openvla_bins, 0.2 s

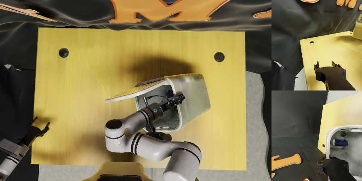R 172 25 773, 73 -32 61, -59 16 79, 10. L -482 164 1017, 33 -70 63, 91 41 -2, 64. Camera 1134, 0 -5 -100

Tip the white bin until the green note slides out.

130 128 128 130 135 122 0 128 128 128 128 128 128 255
